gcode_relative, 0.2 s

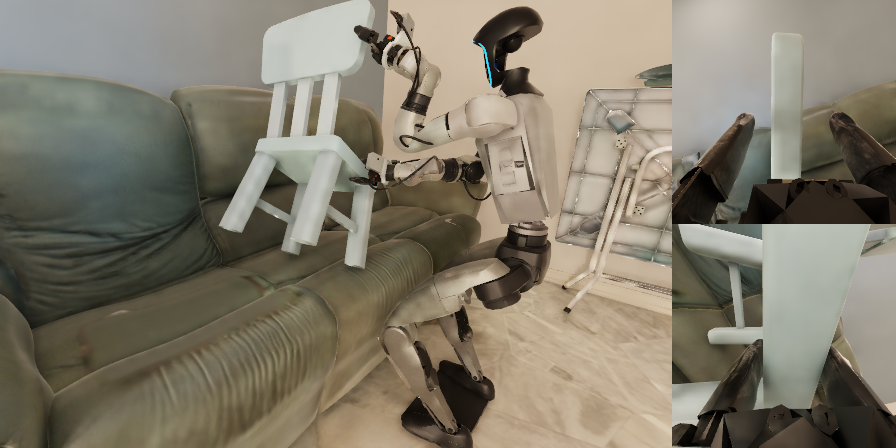R 373 130 762, 97 26 -4, 15 -46 88, 46. L 337 139 1103, 90 -9 43, 8 -93 -35, 79. Camera -234 891 902, 63 -71 -31, -74 -67 1

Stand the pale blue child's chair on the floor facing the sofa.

T1 G91 G1 X0.0 Y0.0 Z0.0 A0.0 B0.0 C0.0 S0.0
T2 G91 G1 X20.4 Y3.0 Z-6.0 A0.0 B2.6 C1.1 S78.5
